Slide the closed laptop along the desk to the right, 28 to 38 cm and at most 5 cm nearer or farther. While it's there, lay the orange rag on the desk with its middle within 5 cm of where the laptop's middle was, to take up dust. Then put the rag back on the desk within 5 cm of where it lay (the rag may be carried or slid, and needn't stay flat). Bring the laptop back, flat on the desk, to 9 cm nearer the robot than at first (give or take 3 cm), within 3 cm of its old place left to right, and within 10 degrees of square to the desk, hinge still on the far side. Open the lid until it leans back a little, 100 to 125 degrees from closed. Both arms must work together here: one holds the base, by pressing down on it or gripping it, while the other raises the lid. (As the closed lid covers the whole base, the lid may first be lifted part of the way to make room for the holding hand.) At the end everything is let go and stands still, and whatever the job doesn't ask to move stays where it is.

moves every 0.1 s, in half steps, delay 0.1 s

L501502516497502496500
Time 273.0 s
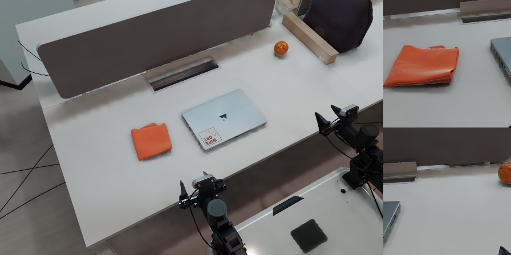C555 R635736438451502587587508549088 L503743367457513589590508542089

L500506531495502493500
L499498554497502492500
L496486570500502491500
L493478557504500493500
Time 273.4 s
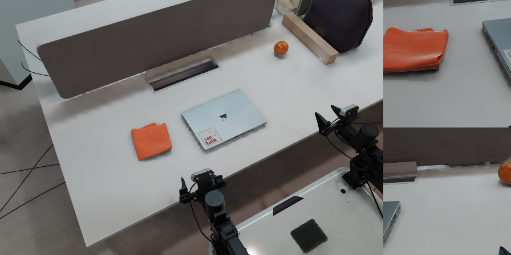C555 R635736438451502587587508549088 L505749376462526589592505538089

L492478559504500493500
L495490567498500490500
L498494578497502487500
L497488550502500492500
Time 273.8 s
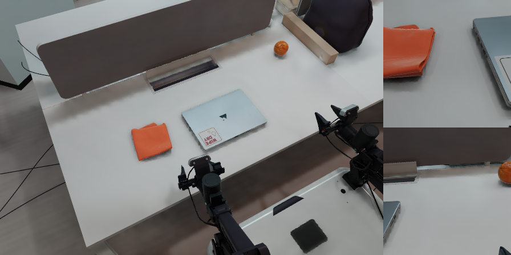C555 R635736438451502587587508549088 L504750386465531588593501537089

L497490550500502491500
L498498564495502488500
L501502577494504486500
L501502550497502489500
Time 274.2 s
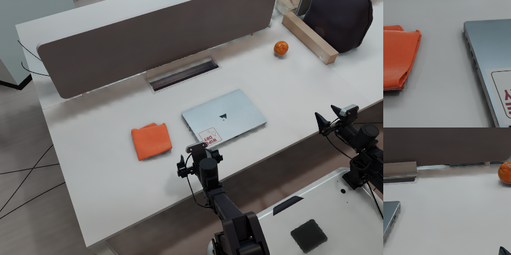C555 R635736438451502587587508549088 L504750400469538587593495535089

L500506547495502488500
L501508564493504487500
L502508575492506485500
L503506547494504490500
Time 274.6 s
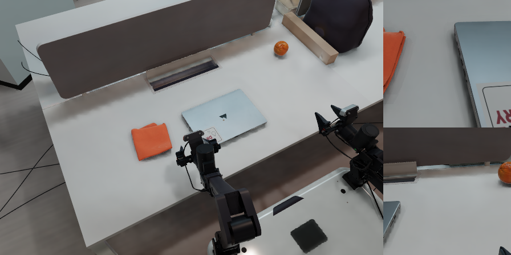C555 R635736438451502587587508549088 L503753411474544586593489534089

L503512547494504490500
L503518560491504486500
L502520571490504484500
L504512545494504490500
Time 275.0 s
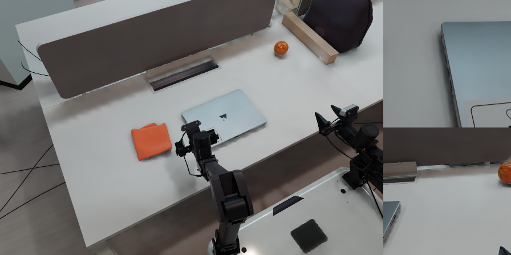C555 R635736438451502587587508549088 L503756422479551584593484533089

L503520542495502493500
L503524551496502491500
L502526553496502491500
L503520542497502494500
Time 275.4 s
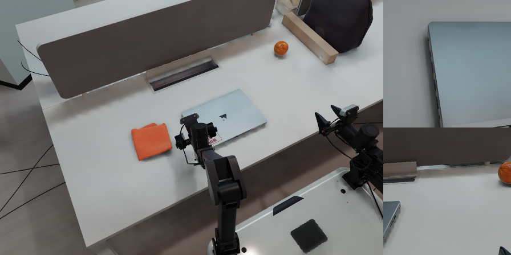C555 R635736438451502587587508549088 L503761429482555582593481532089

L502508526
L503506520499502497500
L501506521500502496500
L501508521
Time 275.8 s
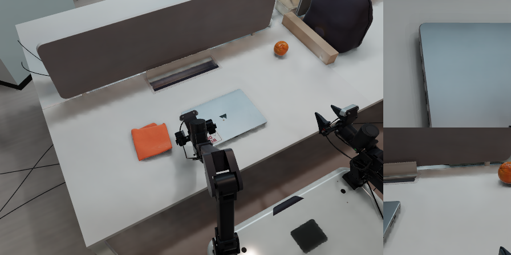C555 R635736438451502587587508549088 L504764435485556581593479532089

L500506518497500496500
L500504518
L501504516499500497500
L502506514
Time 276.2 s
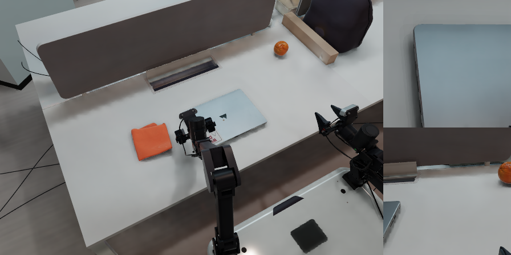C555 R635736438451502587587508549088 L504766438486558580592478532089

L500506513499502497500
L502500510
L502496505
L499496502
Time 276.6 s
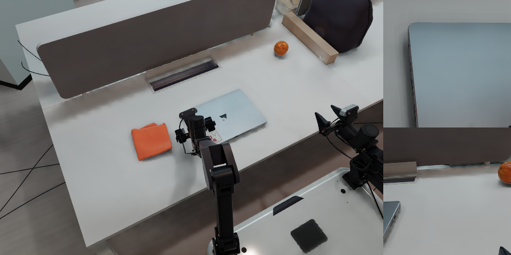C555 R635736438451502587587508549088 L504767440487559580592477531089

L499496502
L499496502
L499496502
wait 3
L503504504496502498500
L506508505490504497500
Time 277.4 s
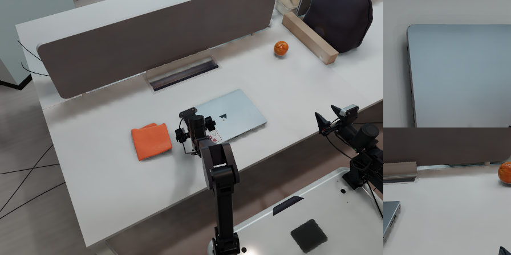C555 R635736438451502587587508549088 L504767440488559580592477531089

L505512503490504497500
L506516501488504496500
L507518504488506498500
L505514503489506499500
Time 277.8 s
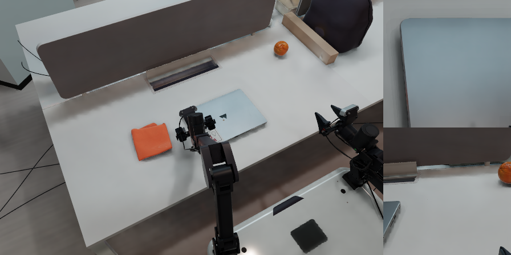C555 R635736438451502587587508549088 L505769442491564576592476530089

L506514501489506499500
L508516502488508496500
L506514501490506497500
L506514501488506496500
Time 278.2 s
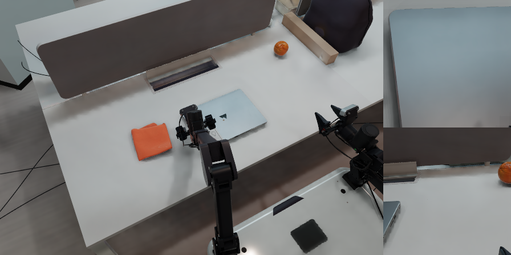C555 R635736438451502587587508549088 L506771442496569573593476528089

L505516503488506498500
L506514501489506499500
L506516501488506498500
L507516504488508498500
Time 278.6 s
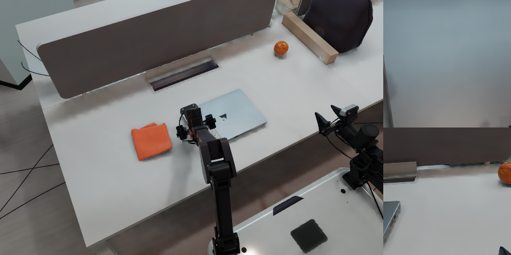C555 R635736438451502587587508549088 L507773443499573568593477527089

L506514501490506497500
L505516496494504499500
L502516496
L501514498
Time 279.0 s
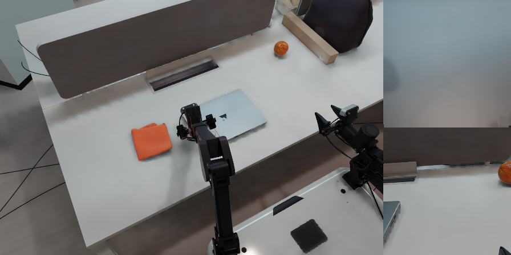C555 R635736438451502587587508549088 L508775444501576565594476526089

L500516500
L500518500
L501516498
L501516498
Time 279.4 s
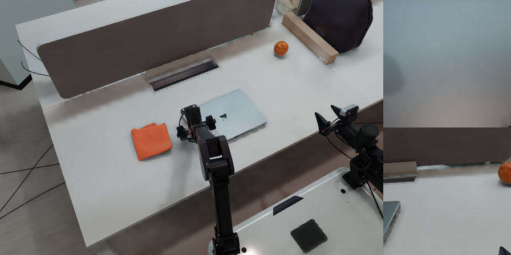C555 R635736438451502587587508549088 L508777444501576565594476526089

L500520496
L500522496
L502528492
L500500500500500500500
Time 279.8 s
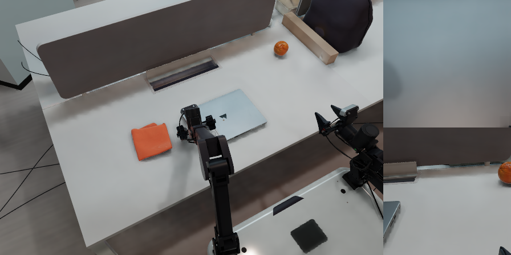C555 R635736438451502587587508549088 L508777445502574567594476524089

L500500500
L499506497
L499504497
L499504497
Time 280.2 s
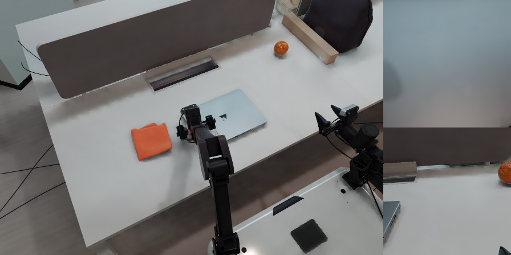C555 R635736438451502587587508549088 L508777445502574567594476524089

L499506497
L507500490
L515496485496500500500
L522492480493500501500
L526488480493500501500
L527488491
L527488505503500499500
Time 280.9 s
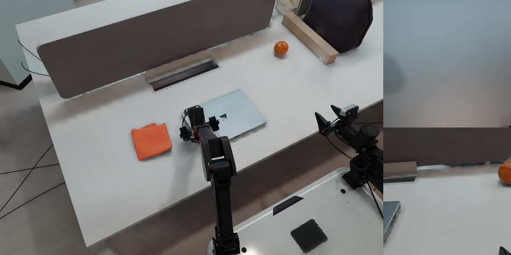C555 R635736438451502587587508549088 L512776442502577564594476525089

L528488510505504496500
L538484513506510492500
L554478517508516488500
L570472521510520485500
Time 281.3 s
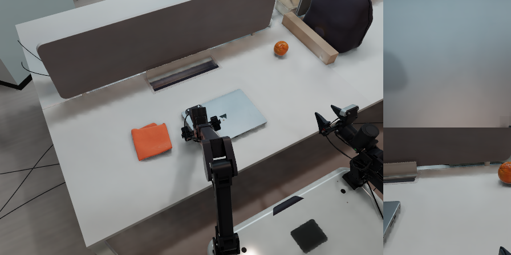C555 R635736438451502587587508549088 L513776442500577563594478527089

L587472527512522486500
L604472534515522485500
L625472542519524485500
L639470549522526484500
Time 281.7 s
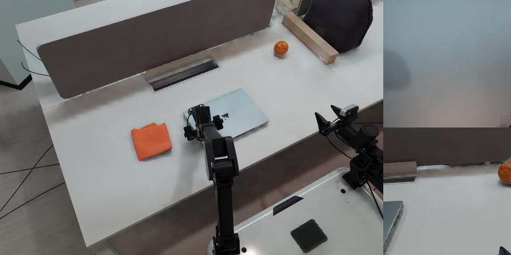C555 R635736438451502587587508549088 L516776443499577563594478528089

L645468550522526484500
L645466550523524485500
L618466541521522486500
L611464542521522486500
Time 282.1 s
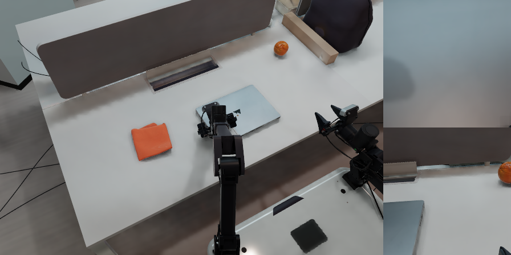C555 R635736438451502587587508549088 L533777449502574567594476523089

L612462544522518489500
L601462541522518489500
L616462542523522490500
L624462544523522490500
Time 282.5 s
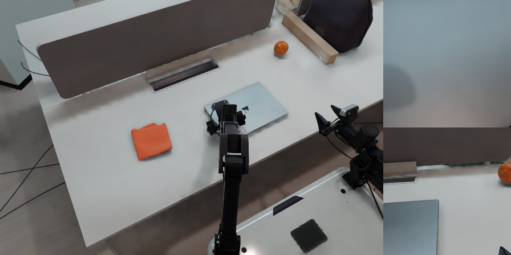C555 R635736438451502587587508549088 L541777453502572569595476522089

L609460538521520490500
L616462537521520490500
L619462539521518490500
L604462534519518490500
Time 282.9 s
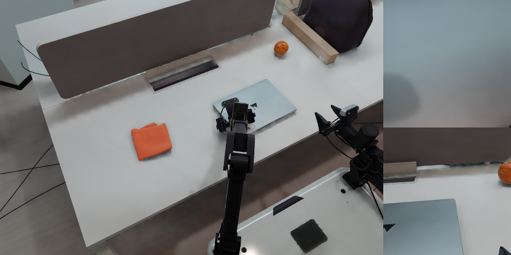C555 R635736438451502587587508549088 L551777457502569572595476520089

L612462531519520490500
L619462535521520490500
L608462531519518490500
L616462528519520490500
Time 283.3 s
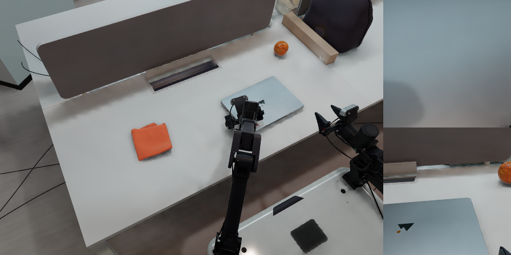C555 R635736438451502587587508549088 L563777462502565576595476518089

L623464532519520490500
L610464527519520490500
L619464523519520490500
L620464526517520489500
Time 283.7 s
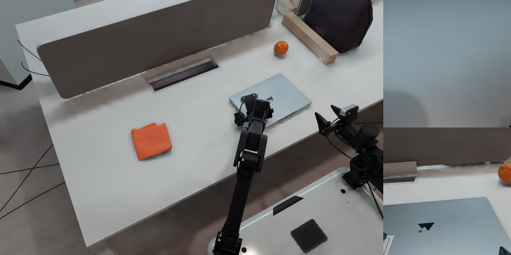C555 R635736438451502587587508549088 L572777467502562578596476516089

L611464521516520490500
L609466516514520489500
L603466515514520489500
L596466514514520489500
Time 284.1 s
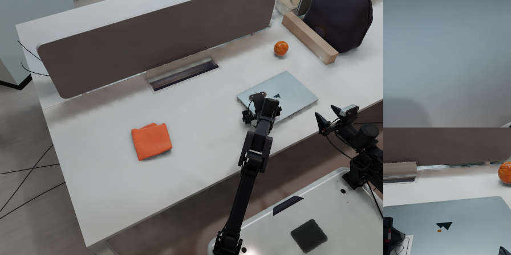C555 R635736438451502587587508549088 L582777471502559581596476515089

L592466509512520490500
L587466506512520490500
L583466505512520490500
L581466504512520490500
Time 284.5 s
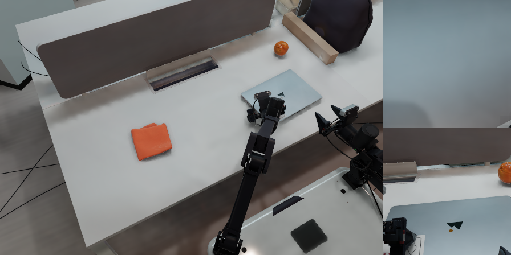C555 R635736438451502587587508549088 L585777472502558581596476514089

L580466503512520490500
L580468503512520490500
L581468504512520490500
L576466501512520490500
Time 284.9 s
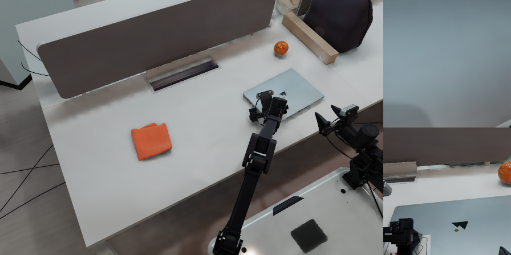C555 R635736438451502587587508549088 L589777474502557582596476514089

L572468496510520489500
L567468496510520489500
L567468496510520489500
L567466496510520489500
L567466496510520489500
L567468496510520489500
L567468496510520489500
L567468496510520489500
L547474495507514495500
L528480494505510498500
L508482493504504502500
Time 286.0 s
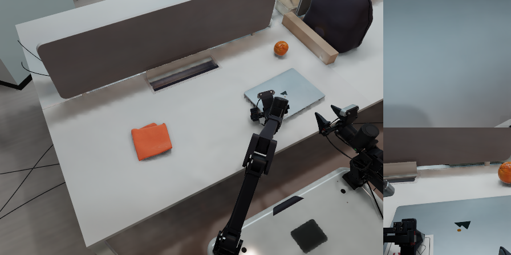C555 R635736438451502587587508549088 L589777474502556583596476514089

L487484491502498505500
L467466485499498506500
L448446482
L455446490
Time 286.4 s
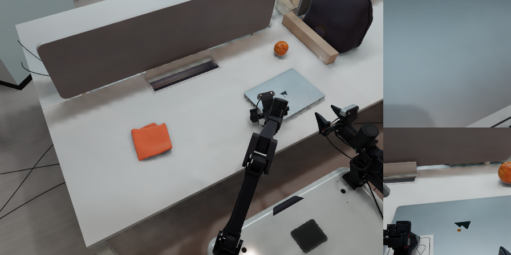C555 R635736438451502587587508549088 L585774470501559581597479513089

L449458490502498501500
L441478479496500503500
L434482475495502502500
L430476479496500503500
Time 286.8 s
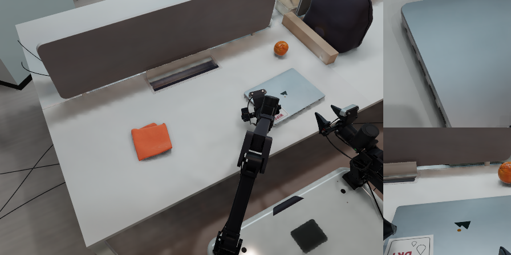C555 R635736438451502587587508549088 L574771467500561579597481515089

L430476479498500504500
L429478477496500503500
L463482485
R501502512496500498500 L462482487499502502500
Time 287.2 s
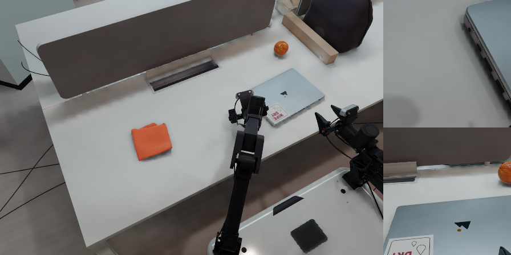C555 R635736438451502587587508549088 L560768463497564577597482518089

R501506521495498497500 L450486479496504503500
R499498524496496500500 L434484475496502503500
R496488512501494503500 L451482486
R496490525497494501500 L455484486499500502500
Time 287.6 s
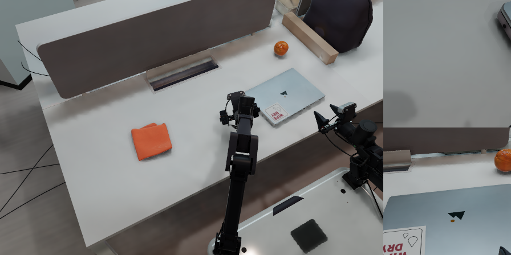C555 R636739442452508587588509547088 L551768459497567575597484518089

R498500544492492498500 L453486478496504503500
R498498553490492497500 L435484473495502504500
R493486530500492500500 L449484485
R496490538497492496500 L456486484498500504500
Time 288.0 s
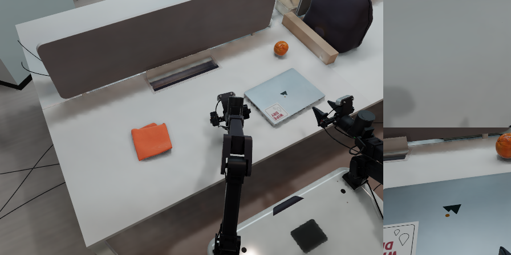C555 R636741449450516585587512548088 L540766455496569572597486519089

R499502558489492494500 L455490479495504502500
R500506570486490493500 L435486473494502503500
R496498543493490496500 L450486483
R496500543493492496500 L457490482498500504500
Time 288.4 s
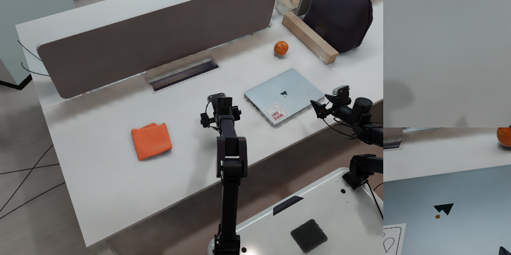C555 R637743460448526581586514550088 L530765452495571570597487520089

R497508557488492494500 L453492478496504503500
R502512571482490491500 L433490472494502503500
R499510542488492494500 L448488482
R498514539488492494500 L457490482496502503500
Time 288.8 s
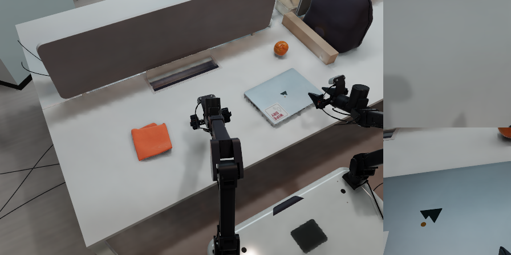C555 R637745472447536576584516551088 L517764447492574567597490522089

R499516554483490494500 L455492479496504503500
R503516569481490493500 L434492475495502504500
R499512540487492495500 L451492481
R499516538487492495500 L457494482496502503500
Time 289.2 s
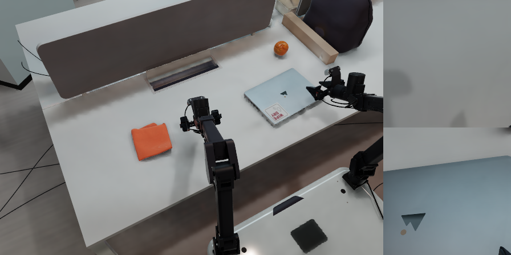C555 R638748484446546570583518553088 L507765443491576564597492523089

R498518553483490494500 L452492480496504503500
R500522565480490492500 L432492474496502503500
R500516536484492496500 L450490483
R499520533486492497500 L459490488498502504500
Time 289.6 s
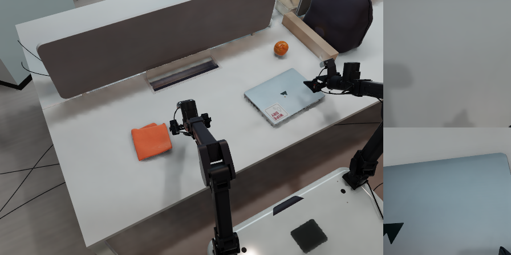C555 R638752495446556563582520553088 L496766439490579561597494523089

R498524548486492497500 L454490485
R500530561483492494500 L435494478496502503500
R500520534488492496500 L451498481
R500524531490494497500 L458502485496502503500
